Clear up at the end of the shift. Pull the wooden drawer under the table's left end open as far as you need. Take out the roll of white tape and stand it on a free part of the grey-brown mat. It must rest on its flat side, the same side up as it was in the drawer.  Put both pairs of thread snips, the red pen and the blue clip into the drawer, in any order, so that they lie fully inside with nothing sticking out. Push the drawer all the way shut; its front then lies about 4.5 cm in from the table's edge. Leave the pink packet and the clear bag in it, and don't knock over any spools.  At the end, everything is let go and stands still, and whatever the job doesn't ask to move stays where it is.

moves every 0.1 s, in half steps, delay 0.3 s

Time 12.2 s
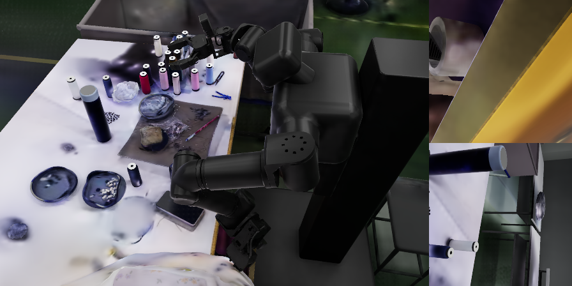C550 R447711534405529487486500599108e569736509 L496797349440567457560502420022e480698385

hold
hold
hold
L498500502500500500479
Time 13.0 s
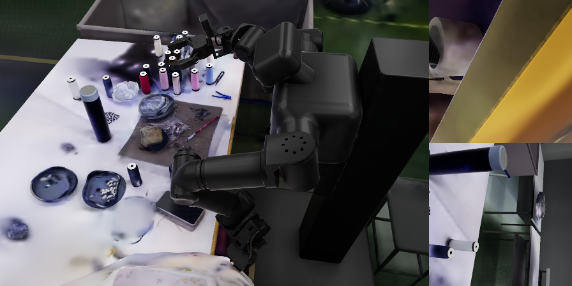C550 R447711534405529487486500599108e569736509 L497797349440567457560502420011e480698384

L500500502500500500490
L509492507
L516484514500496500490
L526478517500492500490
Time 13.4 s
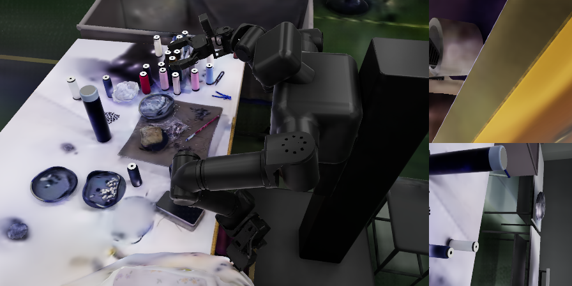C550 R447711534405529487486500599108e569736509 L496797349440568457560502420011e480697385

L525478521500492500490
L527482522500490498490
L524486519500490500490
L520490517500492500490
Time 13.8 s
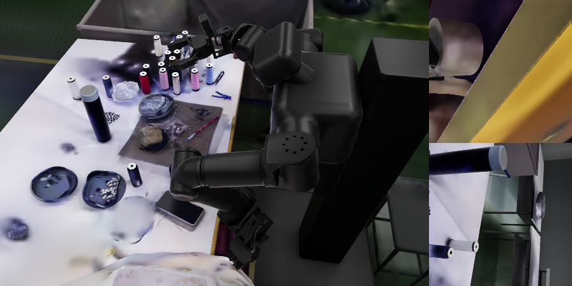C550 R447711534405529487486500599108e569736509 L501793352442567454564502423011e479696388

L513494510
L511494507500496502490
L513494508500496502490
L513494510500496502490
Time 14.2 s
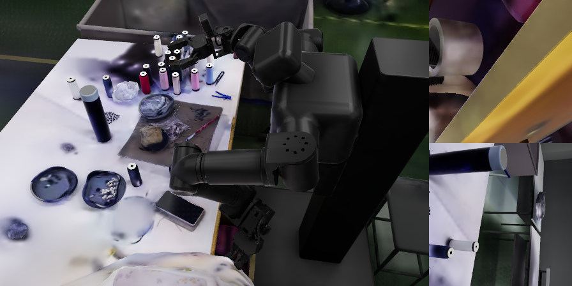C550 R447711534405529487486500599108e569736509 L504791355446568450569502427011e479695390

L513492510498496502490
L513492510498496502490
L511494509
L507496505
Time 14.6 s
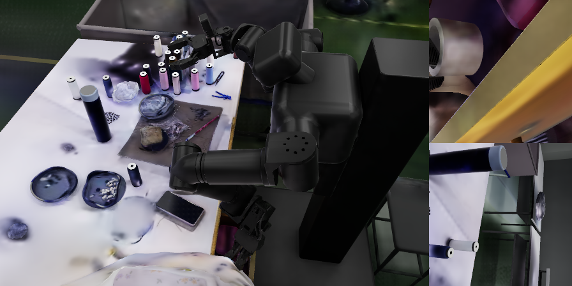C550 R447711534405529487486500599108e569736509 L507790357448568448572502431011e479694390

L506496503
L504496501
L504496501
L504498501
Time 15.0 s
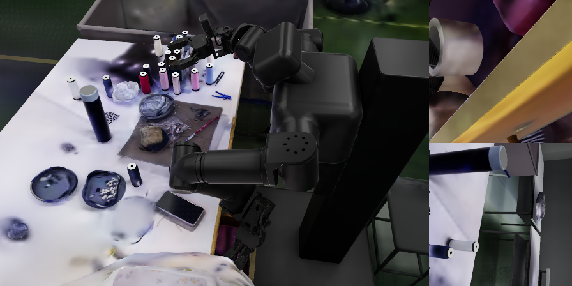C550 R447711534405529487486500599108e570735511 L508789358450569447573501432011e478693387

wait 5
R515520490505490491490 L509494509509500489490
R531538478510480481490 L518490518521500477490
R541550477513478475481 L523486521526500471490
R543550475513476474485 L525484523526500471490e479446427
R546550474513474474480e541460572 L525484523526498471490e486442422
R545550476513474475485 L521480525526500471490
R545554478513474474481 L521478525526500471490
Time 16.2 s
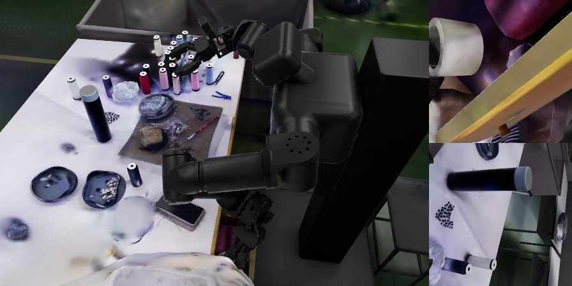C550 R454720528414544475470496595091e576731520 L512788362464585460573498431011e476687373

R543554477513474474486 L522476531526502471490e510408405
R543552475511474475482 L515462538522508469490e499342474
R546554474511474475487 L508446535516514466490e509302505
R537544479509480479485 L490434531506522470490e520312529
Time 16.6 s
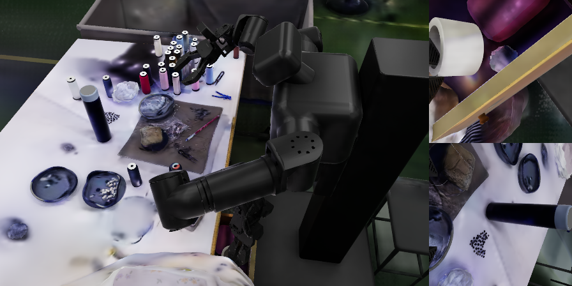C550 R463729523429561465452494587070e582723533 L516785367483596477572496430011e476671356

R531536482506484483490 L471434524496524481490
R524528487506486487493 L468450526497518490490
R520524488505488489492 L468454530497518490490
R517522490504490488494 L467448534495522489490
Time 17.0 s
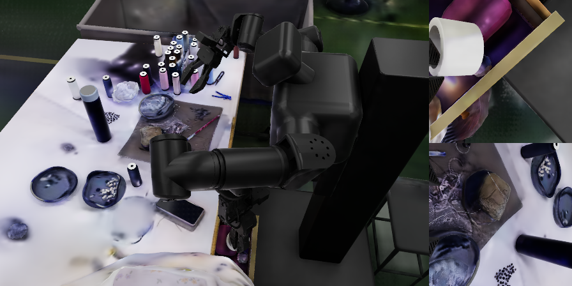C550 R470737519444572460439497579053e584716541 L517774375502599484560486421011e479643357

R517520490503490490495 L461452533495522491490
R515518492503492492494 L463454538497522492490
R515516492503492492495 L462452544497524492490
R513514494503492492500 L466456542499522494490e517480494
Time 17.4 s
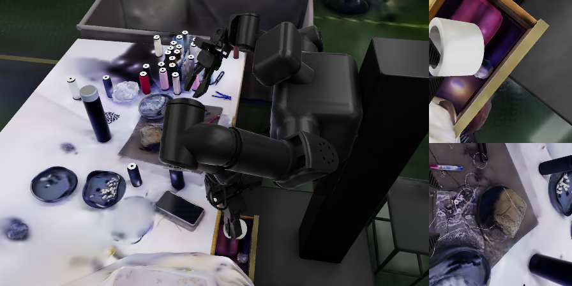C550 R474741517452577458433499574046e583712545 L513764381509597479545478414011e485627362

R511514493503492492500 L464460548501524496490e509492493
R513514494501494492500 L469460554501526494490
R509508495501496496500 L472474543502520498490
R507508495501496496495 L472480543504522501490
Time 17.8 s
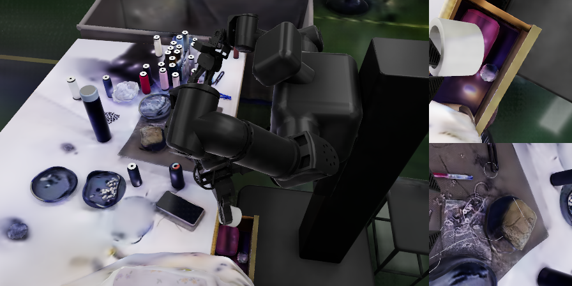C550 R476744516459581458429501570042e583709548 L507755389512596475528473408011e489620363

R509512493501494494495 L473474551504528501490e492510499
R509510495503494494495 L468476564508530503490e488514500
R507508495502494496500 L473484571512530504490
R504504497 L471490569513532508490
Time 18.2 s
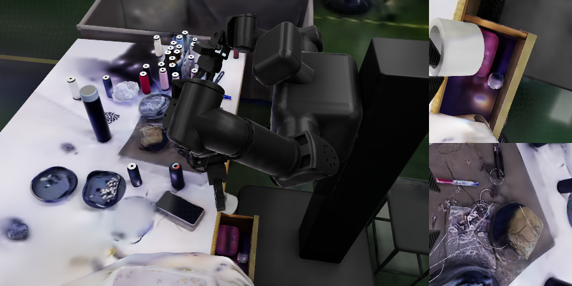C550 R478746514463582457427503568039e582707549 L501749398508596474511473404011e489620365

L473494569515534510490e487518510
L477500570515532510490e481526504
L481504570517530508490
L479506568519530512490
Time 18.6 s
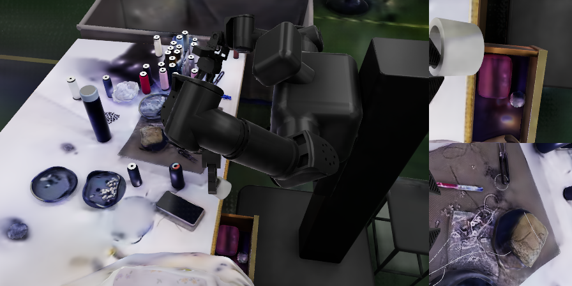C550 R479747514465583457425503566037e581706550 L495747412497598482488482402011e487621368

L479508568519530512490
L481510566519532512490e479532505
L479510568519532512490e476540499
L483510568519528510490
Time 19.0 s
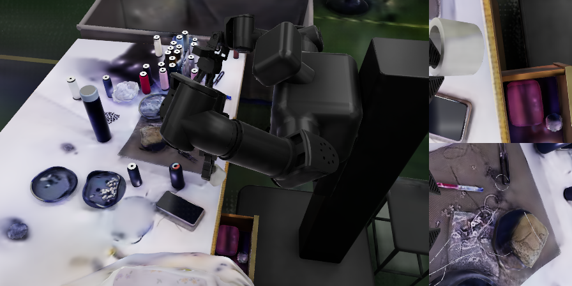C550 R479747514465583457425503566037e582706550 L491748426486599497468493406011e485625371

L481510568519528512490
L479510566519530512490e483532506
L478510564519530512490e478542499
L479510566519528512490
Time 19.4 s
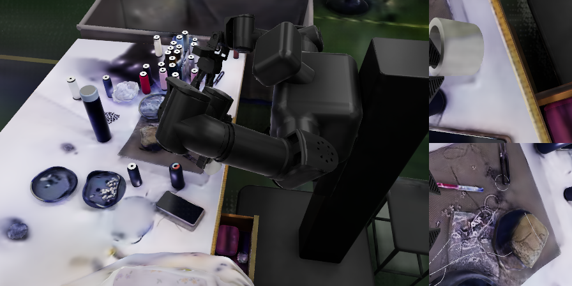C550 R479747514465583457425503566037e582706550 L487750441478596515447501415011e481630373

L481510566519530512490
L480512564517530512490e483538504
L476514559517528512490e480548497
L478512564519528512490
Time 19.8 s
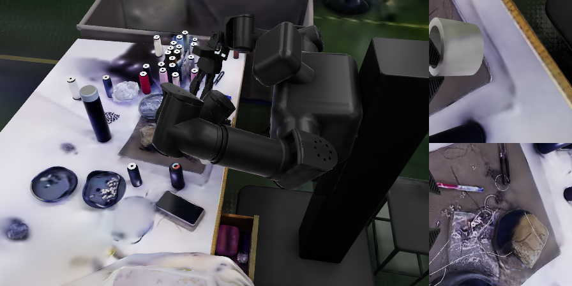C550 R479747514465583457425503566037e582706550 L483751455474590535428506431011e479636375

L478510564519528512490
L478514562519528512490e485546504
L476516561518528514490e484558498
L484534548518512516490
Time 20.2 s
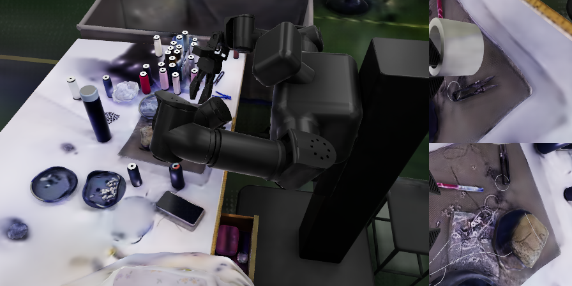C550 R479747514465583457425503566037e582706550 L479752469475582552414506450011e476643376

L489548539522500521490
L506556515511500509490e488588500
L506552499e493572489
L496522501502496500522
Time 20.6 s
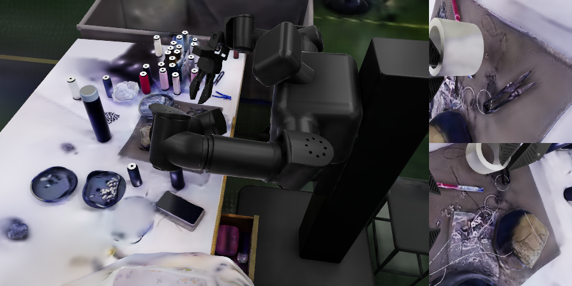C550 R479747514465583457425503566037e582706550 L474757481471568567408499461011e473654378

L496508499502498500522
L496504498500498500519
L494502497500498500508
L499486492e500512472
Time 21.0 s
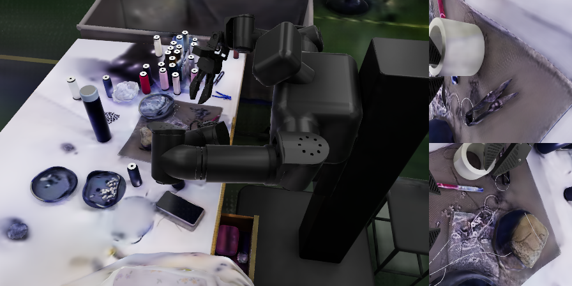C550 R479747514465583457425503566037e582706550 L476763481471568568408499461024e472664377

L502470486e499504462
L505456489
L505454493
L499458494
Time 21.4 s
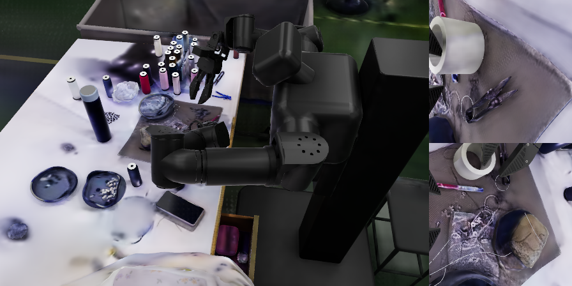C550 R479747514465583457425503566037e582706550 L476760479470568567408499460032e472664374

L499470496
L498478498e502500482
L498480498500500502500e500504484
L498482500
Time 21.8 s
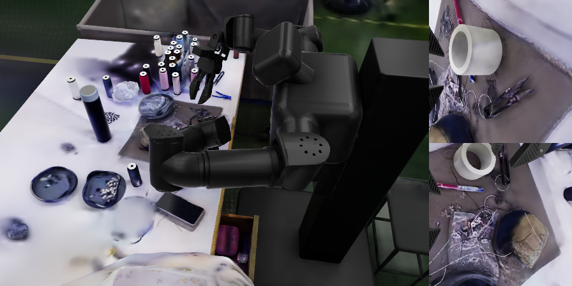C550 R479747514465583457425503566037e582706550 L477753478471568568408500460032e472661370

L500484500
L496484498
L496484498
L498486500502502502500
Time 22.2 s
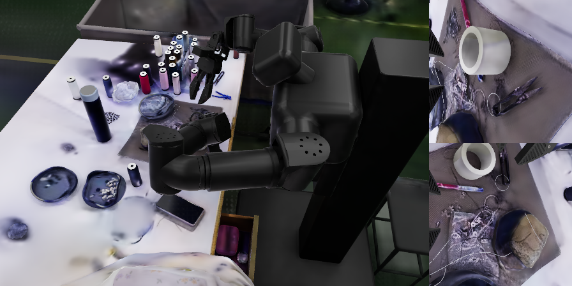C550 R479747514465583457425503566037e582706550 L476749478470567568408499461032e473660369

L498492500
hold
hold
hold
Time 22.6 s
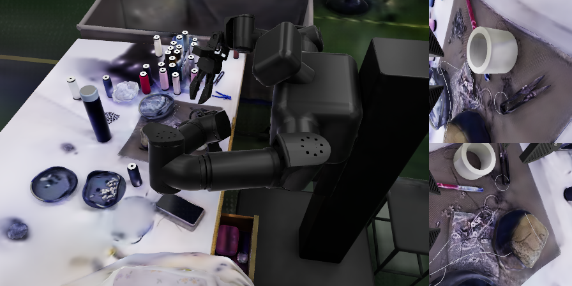C550 R479747514465583457425503566037e581706550 L476747478470567568408499461032e473658368

R497504475492506497500 L492498481489490493500
R496508449483512492500 L484494464480482483500
R486512436495500489500 L478496467478478483500
R476516438511486491500 L476512467478478483500
R480524451517482494500 L483530474478480483508
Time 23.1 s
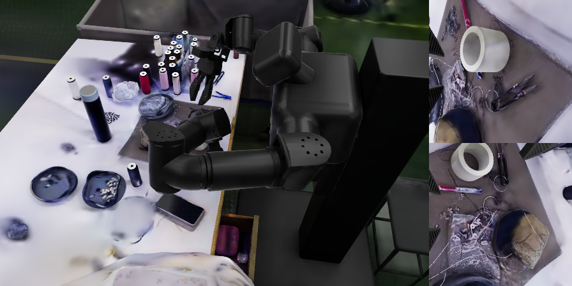C550 R479749510466582454429510569037e577707550 L476748474471574561411502455032e473656368

R489532462513486496500 L483540478480480483508
R499536476508494501500 L490542487484484486508e495530522
R506534487 L491540489485486488500e493536519
R509522489 L498524498493492491500
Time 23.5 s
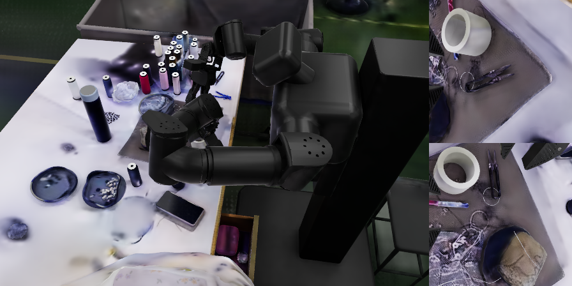C550 R476754499475587458423509563037e567708551 L473753467474586544419505442038e473654371

R509518493498500502500 L498518502495494493500
R507518495 L498522500493494493500
R508514497500502502500 L498518500495496495500
R504510499 L498516498495496495500e498526504
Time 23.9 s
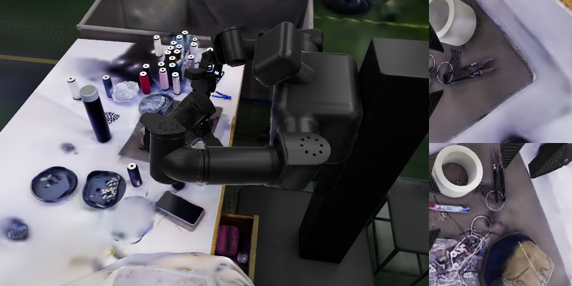C550 R477759497474587459422506563037e568710550 L472759466477591535424506436041e473658375

R502510496500502502500e514498502 L500516500495494495500e497532506
R502510498 L501514504497494496500
R504510501500502502500 L502512502497496496500
R504512501 L502514502497496496500
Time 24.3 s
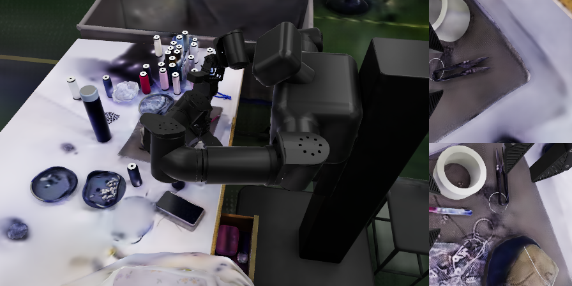C550 R479762497473587459423506563037e571711549 L471762465479593531426506433042e472661377

R504510497 L500514502497496496500
R502508498500502502500 L502514500497498496500e499528504
R500504500 L500508500e500524500
hold
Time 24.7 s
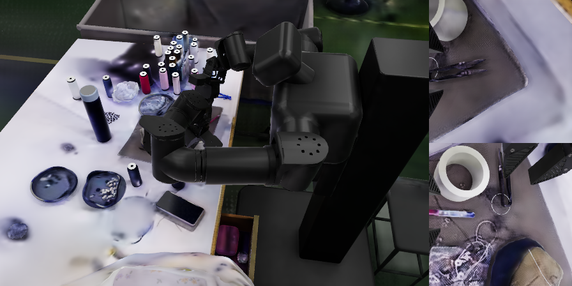C550 R480764496472587459423506564037e573711549 L471764466481594528428506430042e472664378

R496498499
R496498499
R496498499
hold
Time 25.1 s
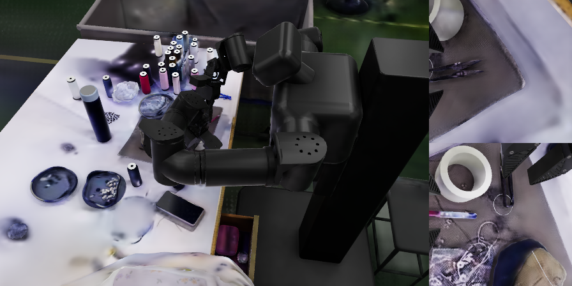C550 R480765497471586459424505565037e575711548 L472765466482595527429506430042e472667380

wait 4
R499518496 L498520502494492497500
R497536494498500502500 L496538501491486495500
R502542496 L502542502494492497500
R506538501 L500534500e504540502
R504522502500502498463 L502520500498500500460e502536496
R504510502500502498463 L504508502500498498460
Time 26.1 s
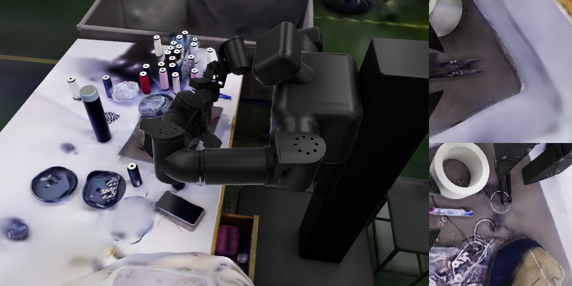C550 R479770495470585458424504564037e575712547 L471771466482596522433505426042e473670382

R504506502500500498474 L503502504502500498469
R504506502500500498492 L506504499500500498487
R504504502500500498494 L506504499500502498487
R504506502500500498494 L506504499500502498487e503520494
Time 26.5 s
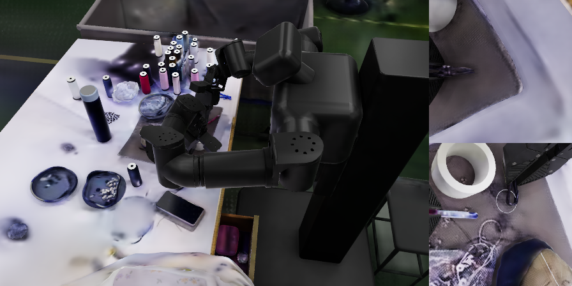C550 R479772495470586458424505565007e576713546 L470773466482596522433505426014e473675382

R504488502500500498494 L506488499e501516490
R504472502 L506470499
R502450498 L506448497
R502436498 L509436493
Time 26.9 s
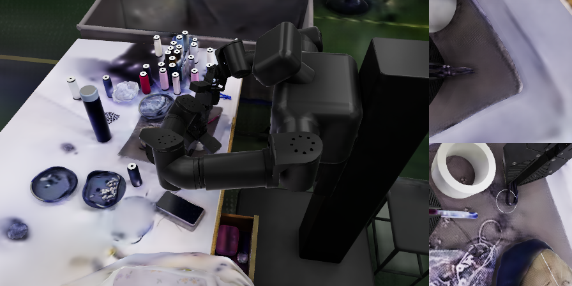C550 R479772496470586458424505565007e576712547 L471773465483596522433505426014e473675380

R502438496 L511440489
R502444498 L513446490e499490478
R502466498 L509470495e500500486
R498484500 L506490503
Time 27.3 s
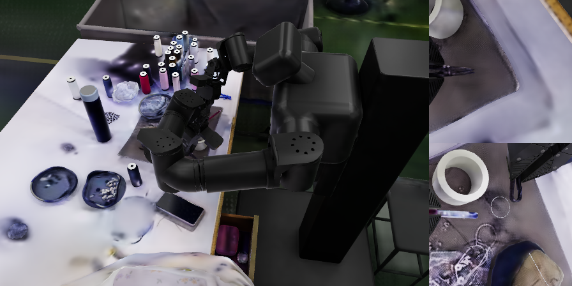C550 R481762495471586458424506565007e574711548 L473762464484596522433505426014e472673377

hold
hold
hold
hold
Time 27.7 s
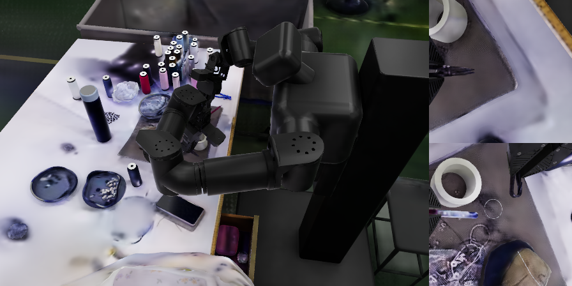C550 R481758495470586458424505565007e573711548 L474758463483596522433505426014e472672374

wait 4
L513498477500498500490
L526498455498496500490
L532500442498494500490
L536502438
L536502438498496498490
L538502438498494498490
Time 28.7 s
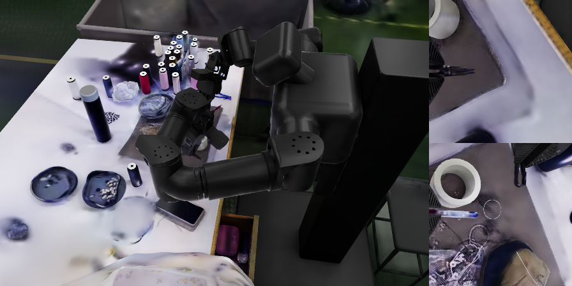C550 R481757495470586458424505565007e573711549 L478758456482596521435505424014e473672368

L538502438498494498490
L538502438498496498490
L538504440499494496490
L540506441499492496490e524522443
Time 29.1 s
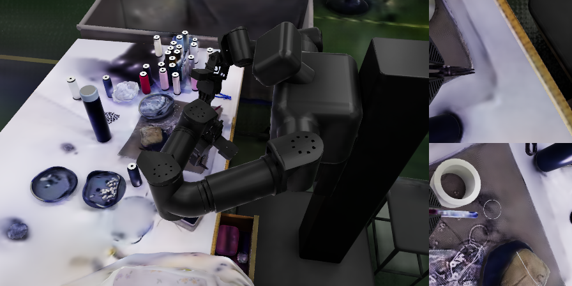C550 R481757495470586458424505565007e573711549 L484757443482596520438505421014e475674356

L542508441497490496490e525524447
L545508445497488494490
L545508445497488496490
L546510443497488496490
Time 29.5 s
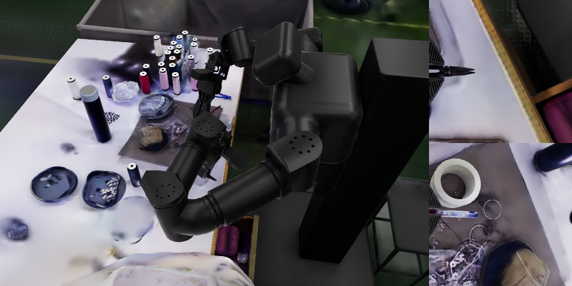C550 R481757495470586458424505565007e573711549 L492758431483597518443505418014e479676345

L549512446497486494490
L547514446495484491490
L551516448495484491490
L549516448495482491490
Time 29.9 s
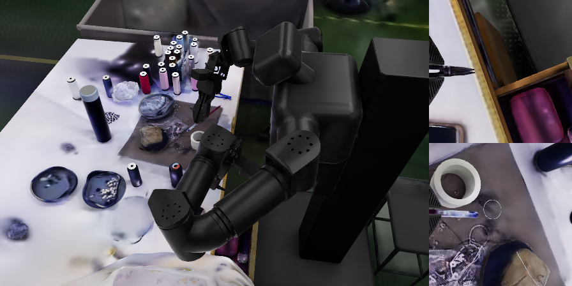C550 R481757495470586458424505565007e573711549 L500760420484598514452505413014e485679335

L555516449495482489490
L553516450493482491490
L553520450493482491490
L551524450495480491490e550522458
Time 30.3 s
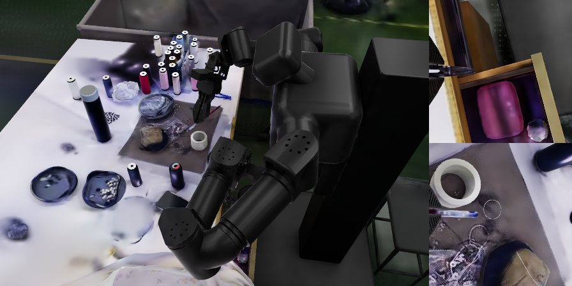C550 R481757495470586458424505565007e573711549 L509762410488599510464505407014e492683327

L540538453495480493490
L531552460495480495490
L513562474496484499490
L500566482498488504490
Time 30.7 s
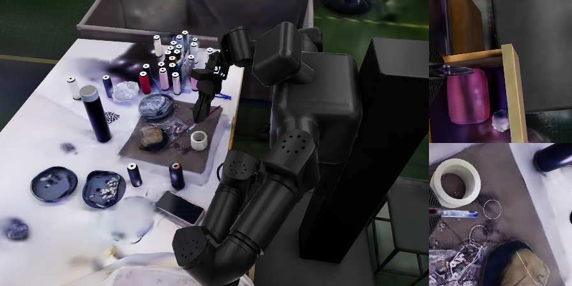C550 R481757495470586458424505565007e573711549 L517767401491599505477503403014e500686320

L491564489499490506490
L489560495499492504490
L486560496499492504490
L482560498499492506490e507532511
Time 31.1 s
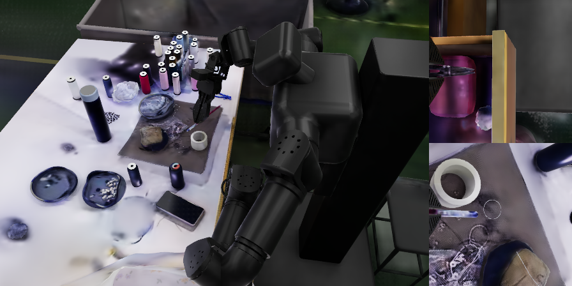C550 R481757495470586458424505565007e573711549 L517779398487599504487502401014e504691318

L486556496497494506490
L486552498499494506490
L494532499500496502517
L503512494498498500517
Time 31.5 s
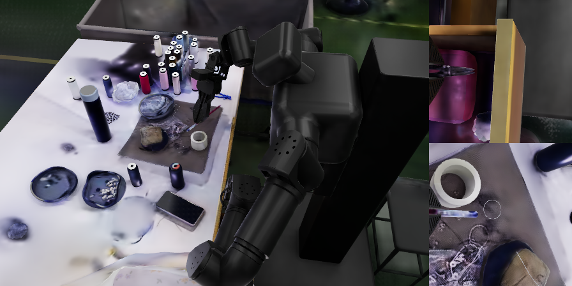C550 R481757495470586458424505565007e573711549 L513791398483598503492501400014e505696320

L502502498500500500514
L502500498500500500506
L504484499
L506466497
